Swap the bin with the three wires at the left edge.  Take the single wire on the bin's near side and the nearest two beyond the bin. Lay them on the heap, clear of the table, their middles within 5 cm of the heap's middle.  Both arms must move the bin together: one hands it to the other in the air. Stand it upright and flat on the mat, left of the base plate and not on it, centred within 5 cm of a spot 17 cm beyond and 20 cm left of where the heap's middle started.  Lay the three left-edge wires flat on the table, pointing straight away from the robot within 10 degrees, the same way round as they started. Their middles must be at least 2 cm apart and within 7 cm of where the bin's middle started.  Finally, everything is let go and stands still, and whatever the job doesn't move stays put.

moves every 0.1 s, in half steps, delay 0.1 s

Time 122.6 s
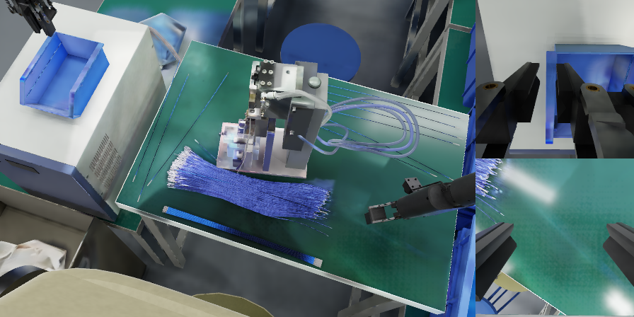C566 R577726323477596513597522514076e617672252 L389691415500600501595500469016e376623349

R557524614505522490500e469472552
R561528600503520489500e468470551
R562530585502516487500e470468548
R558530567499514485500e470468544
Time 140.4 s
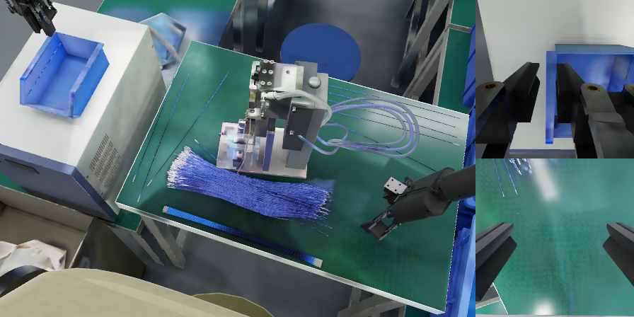C566 R573726324474596512569510572076e615672253 L389691415500600501595500469016e376623349

R574520596503520495500e484472541
R576524584500520494500e484470539
R574526570497518492500e484468539
R570528557497514492500e483468537
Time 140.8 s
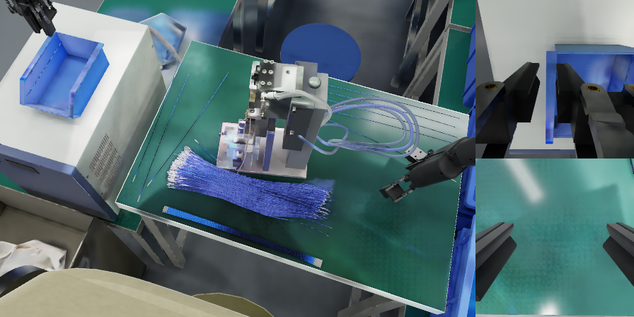C566 R587731340480597515578506563076e613667260 L389691415500600501595500469016e376623349

R562528541495510491500e484470533
R553526527495508491500e486472528
R542522518496506493500e488478521
R530518509496504495500e491482516
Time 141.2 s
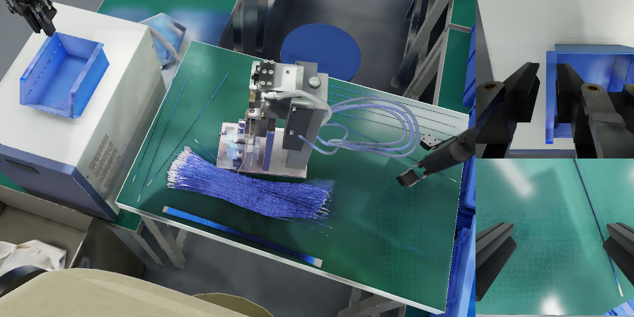C566 R600737348487598513582503557076e610661267 L389691415500600501595500469016e376623349

R515508506e495490510
R505502503e497496505
hold
hold
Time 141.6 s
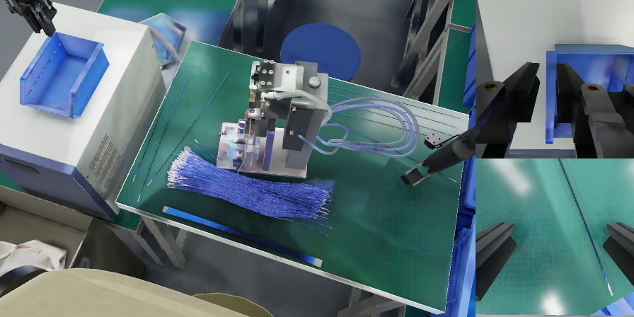C566 R603738349488599512583503556076e609659268 L389691415500600501595500469016e376623349

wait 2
R499510498
R499520496500498500500
R499520496
R499516498
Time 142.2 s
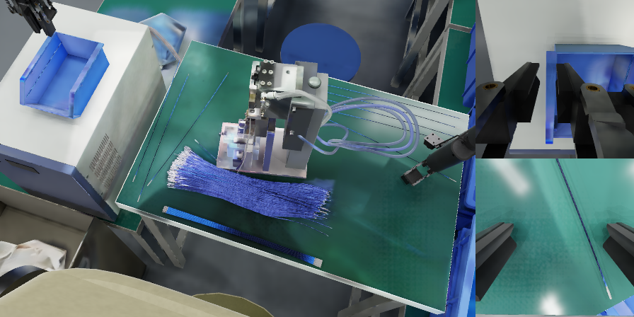C566 R603740349488598513583502556076e609659268 L389691415500600501595500469016e376623349

R500508500
hold
R492502490
R485500482500502500500
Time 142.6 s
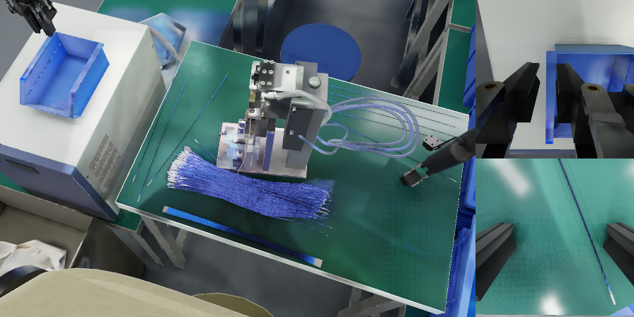C566 R603741349489598514583502556076e608661267 L389691415500600501595500469016e376623349

R484502476498504501500
R484502476498504501500
R486502477
R487502479500504500500
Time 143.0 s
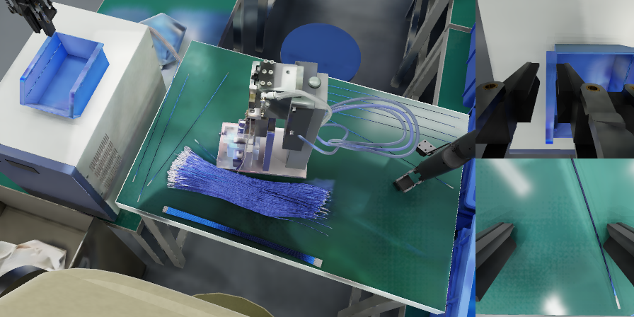C566 R598741345488598514584502555076e609665264 L389691415500600501595500469016e376623349

R490502482
R490496482
R488486483500504500500
R489486487
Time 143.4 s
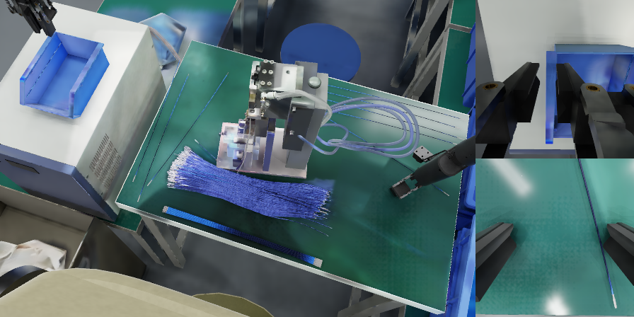C566 R596739341489598514585502552076e610668261 L389691415500600501595500469016e376623349

R496482493500500500460
R499476496500500500460
R500472500500500500460
R500474500500500500470
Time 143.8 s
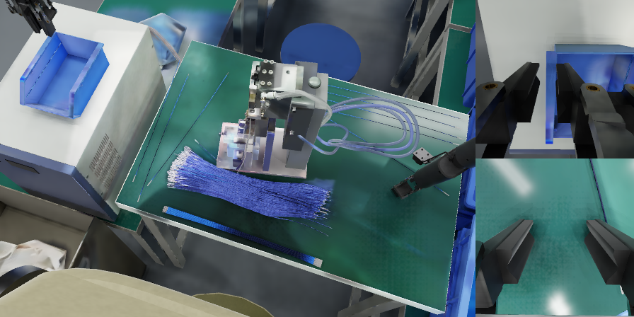C566 R595736339489598513585503552028e610668260 L389691415500600501595500469016e376623349

R500486500500500500490
hold
hold
hold
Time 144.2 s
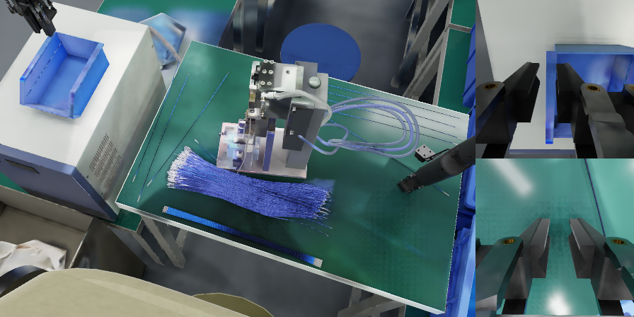C566 R595734339489598513585503552018e610666262 L389691415500600501595500469016e376623349

R506500506499498498500e496494508
R519502519496490493500e485478526
R529502530494480487500e475460544
R532498532491472486500e467450553
R530498522489468485500e465444552
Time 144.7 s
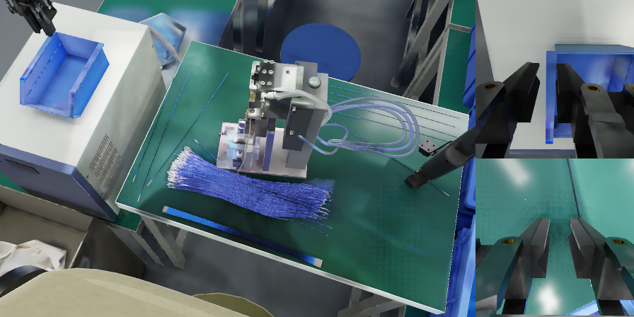C566 R601735343494599508579500561018e608662267 L389691415500600501595500469016e376623349

R521494514489470487500e468448544
R513494506492480490500e478464528
R503496503497494497500e489484512
hold
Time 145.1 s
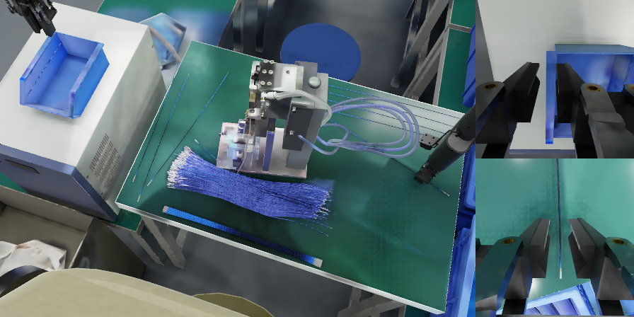C566 R605734345501600501567498574018e603653274 L389691415500600501595500469016e376623349

hold
hold
hold
R500510500500496500500
R500518500500494500500
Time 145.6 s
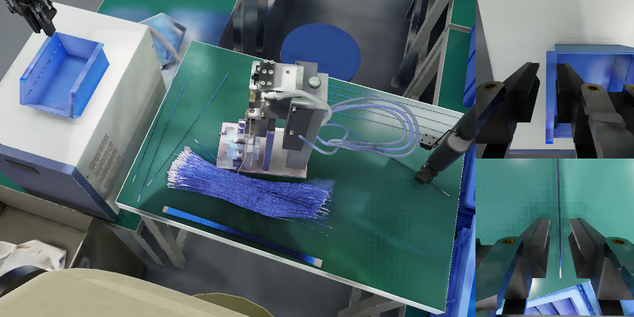C566 R605735345501600501566498575018e602653275 L389691415500600501595500469016e376623349

R499512498
R499510498500498500500
R501512497500496500500
R500510500
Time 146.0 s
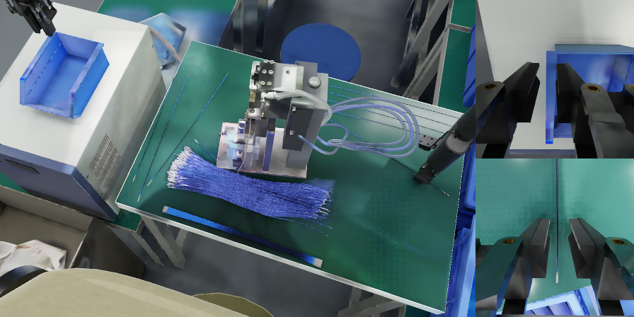C566 R605736346501600502564498577018e602653275 L389691415500600501595500469016e376623349

R500508500
R500506500
R500506500
R500504500
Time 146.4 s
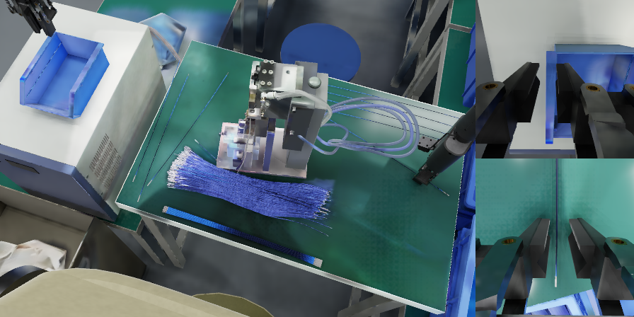C566 R605738346501600502564498577018e602654274 L389691415500600501595500469016e376623349

hold
R500502500500500500482
R500502500500500500482
R500498500500500500490
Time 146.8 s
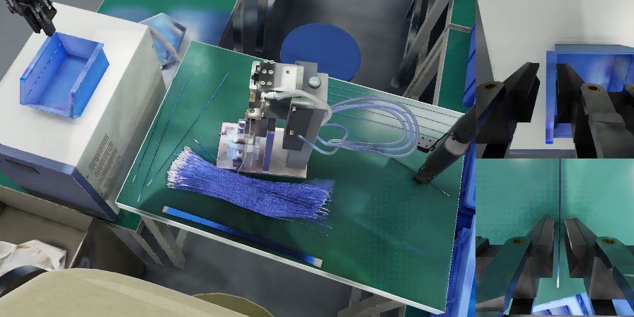C566 R605737346501600502563498577001e602654274 L389691415500600501595500469016e376623349

R498506494
hold
hold
R500488500
R500476500
